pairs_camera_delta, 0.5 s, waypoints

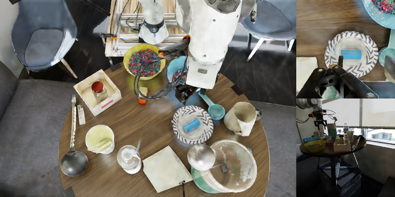R 148 -4 644, 4 53 85, 87 -43 23, 72. Camera 719, 0 -45 -89

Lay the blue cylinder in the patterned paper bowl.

position x=+1 y=-11 z=+3 rotation rx=-0.1 ry=+1.0 rz=-0.8 grip=-1
